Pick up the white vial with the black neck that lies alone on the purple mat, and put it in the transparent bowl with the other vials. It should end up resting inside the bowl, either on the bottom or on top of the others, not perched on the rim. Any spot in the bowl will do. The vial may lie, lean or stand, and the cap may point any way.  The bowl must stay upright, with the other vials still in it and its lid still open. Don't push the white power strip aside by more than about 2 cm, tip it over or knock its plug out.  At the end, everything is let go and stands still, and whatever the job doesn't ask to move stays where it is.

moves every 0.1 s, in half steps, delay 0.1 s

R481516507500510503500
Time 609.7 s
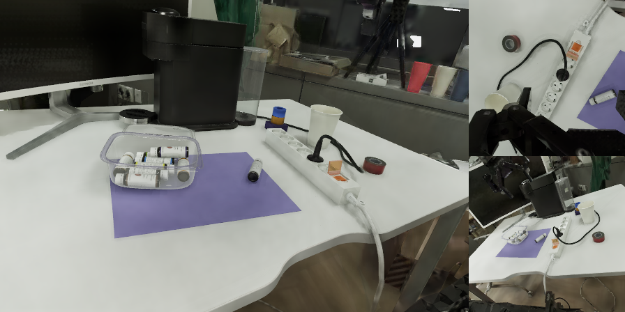C525 R560503382517597519429525435089e568395262

R463532515497522506500
R442550523498534509491
R425560532496540510491
R433552536498536509494
R433554542496536510495
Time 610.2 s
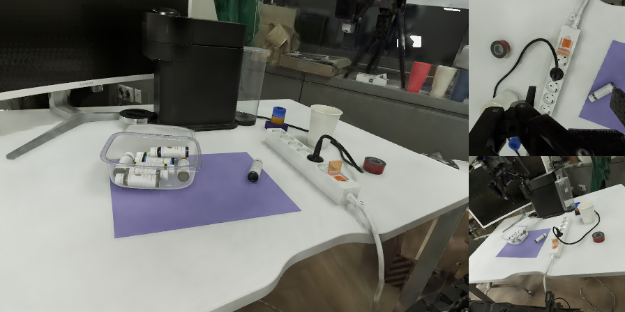C525 R552510383516598514418521447080e565395269

R432556543498540511495
R439550542496536510500
R436554542496536510495
R433560542496540510495
R440554537499536510500
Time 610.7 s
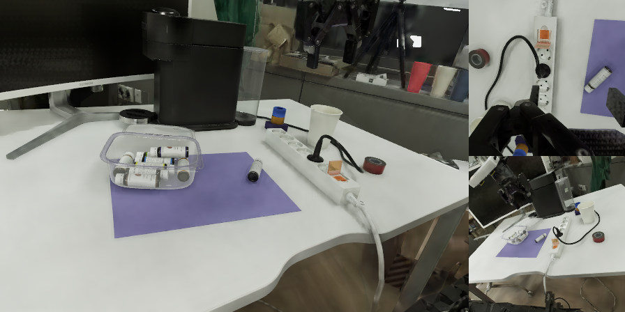C525 R542521388513599509407515467069e559397282

R438560539499538510495
R437564537498540511495
R442556534498536509500
R442564534496536510495
R441570536498540511495
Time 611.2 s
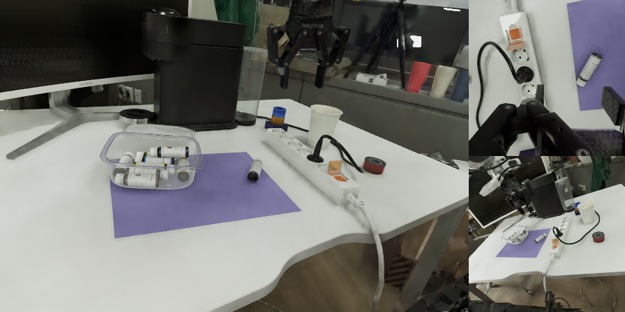C525 R532532391509599504401510488063e553400294

R448564534499536510500
R452570532498536509495
R455570529498536509495
R458568529498534509500
R467548524499526507500
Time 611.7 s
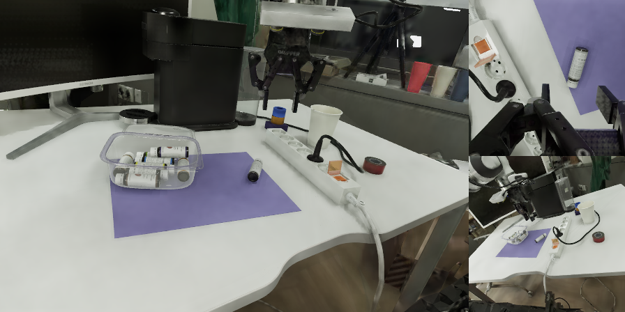C525 R525545394505600501401505510054e548405304

R473542521499520507500
R477536520500516506500
R480532517500514506500
R481530515500512506500
R482526514500512506500
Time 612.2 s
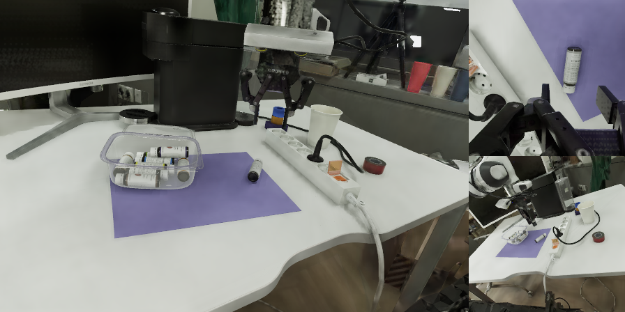C525 R523552395503600500402503519054e545409310

R484522515502510504500
R485520514502510504500
R485520514502510504500
R485520514502508504500
R487514512500506503500
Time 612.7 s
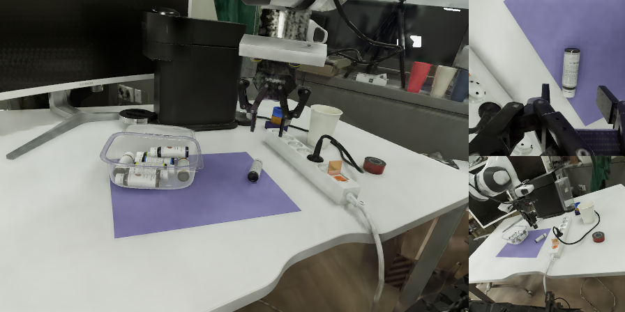C525 R523556396502600500403502523054e544411312

R487508512500506503500
R487502512500506503500
R487500512
R488500511
R489500509
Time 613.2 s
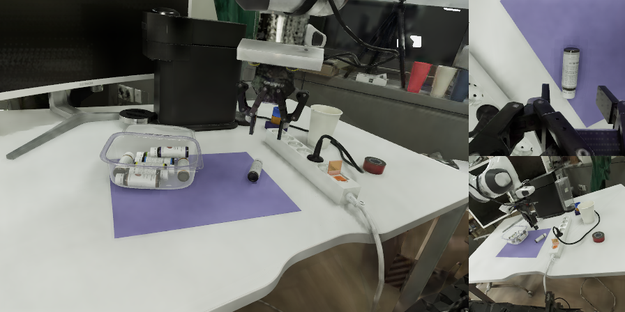C525 R522557396502600500403502524054e543412313

R491500508
R493500505
hold
hold
hold
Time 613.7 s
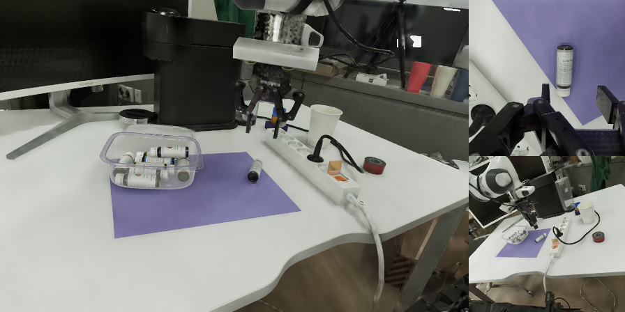C525 R521557397501600500403501526054e543413315

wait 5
R501522499
R501546499500498500500
R500570500
R499582504501496501500
R499580507
R498558511503494503500
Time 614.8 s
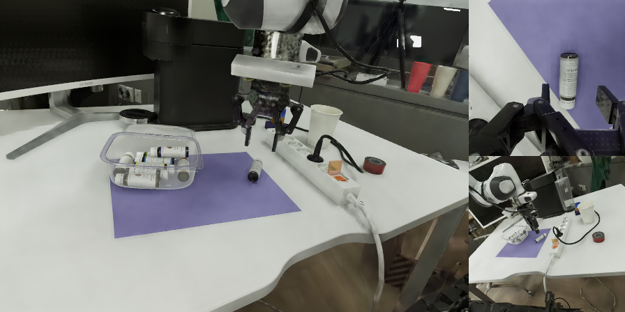C525 R521567396501600498403501526054e542417318

R499546513504494501500
R498536514504494501500
R499532513504496501500
R498530511504496501500
R499528510504496501500
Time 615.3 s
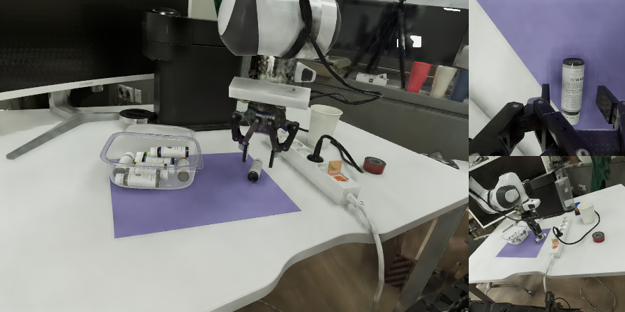C525 R521574396501600498403501526054e540422323

R499526510504496501500
R499524510504494501500
R499524510504494501500
R499520510503496503500
R499514510
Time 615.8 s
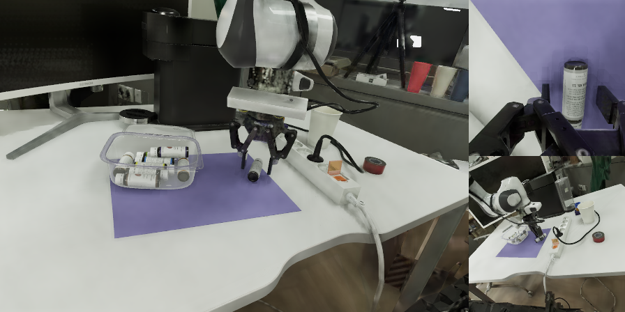C525 R521578396501600498403501526054e539424325

R500510508504496501500
R500504508504494501500
R499504507504494501500
R499502507504494501500
R500502508504494501500
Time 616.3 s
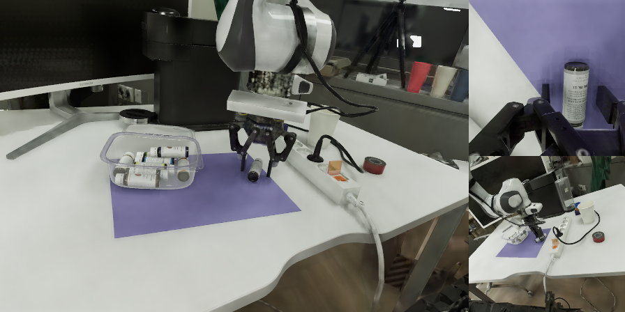C525 R521579397500600499403501525054e539425326

R500502506
hold
hold
hold
hold
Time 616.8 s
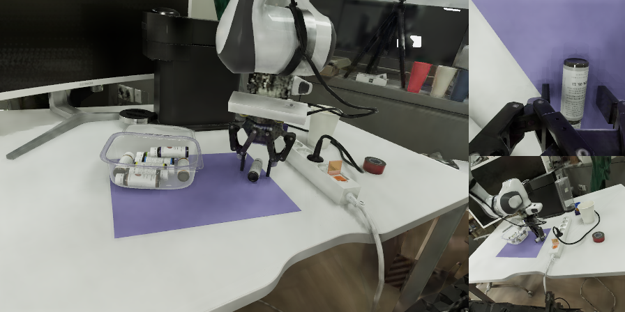C525 R521580397500600500403500523054e539426326

hold
R501500499500502500460
R501500499500502500460
R501500499500500500460
R501500499500500500460
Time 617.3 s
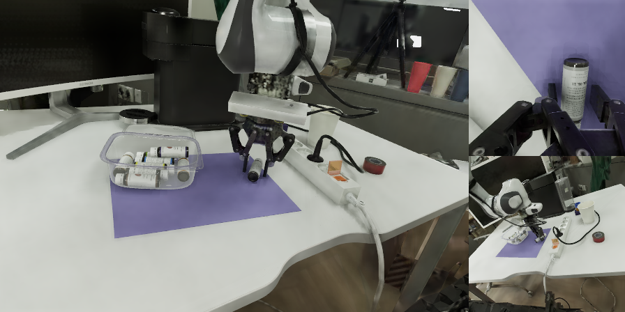C525 R521580398500600500403500524032e539425326

R501500499500500500468
R501500499500500500477
R501500499499500499477
R501500499499500499477
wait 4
R500470497
R500440497
R496400496
R491366495
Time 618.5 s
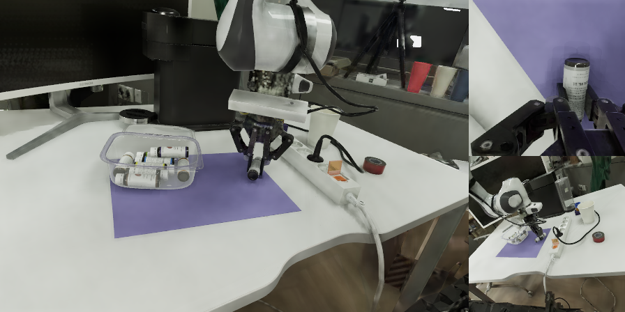C525 R520576398500600500403500524023e540423324

R462360482
R439370467
R420408455
R414444452
R423472458
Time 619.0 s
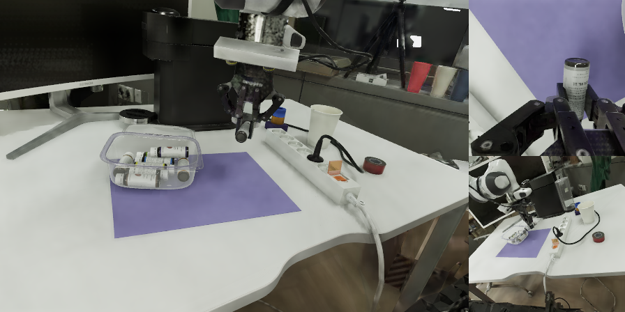C525 R508556396498600500403498523023e540414314

R424488462
R426494466
R425496470
R418498475
R414502479
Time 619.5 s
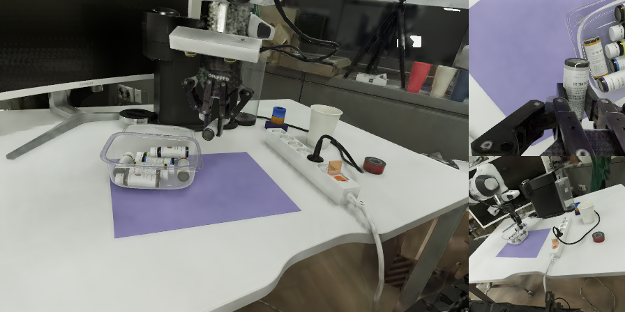C525 R493556389499600499403499523023e534414311

R416506483
R411512485
R411514485
R416516489
R437512495
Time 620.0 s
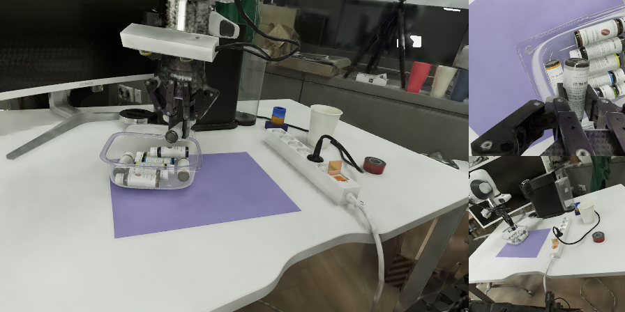C525 R476557383499600499403499523023e529416310

R449510497
R457508500
R457508500
R460506499
R464506498
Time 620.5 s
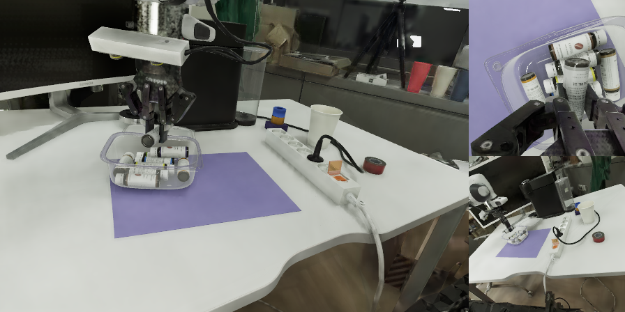C525 R468559382499600499403499523023e525419310

R470504500
R473504500
R475502501
R475502501
R477502501
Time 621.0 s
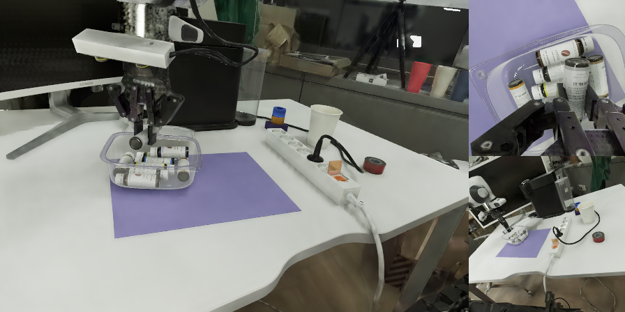C525 R464560381499600499403499523023e523420311

R483500501
R489500503
R492498503
R493498505
R493498505
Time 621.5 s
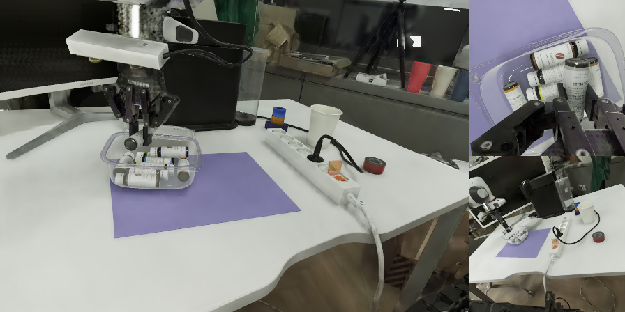C525 R463561381499600499403499523023e522421311

R495498503
R496500502
hold
hold
hold
